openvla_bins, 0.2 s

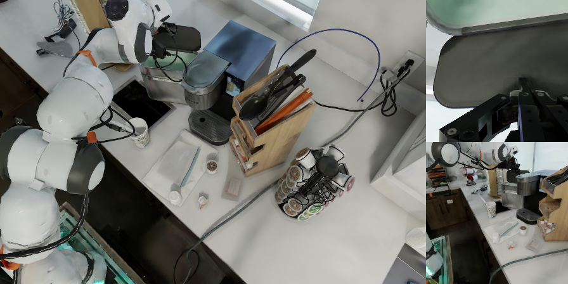R -166 -419 1044, 25 -21 94, -93 -33 17, 0. Camera 1056, 0 -46 -89

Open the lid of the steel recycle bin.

128 127 128 128 128 128 0
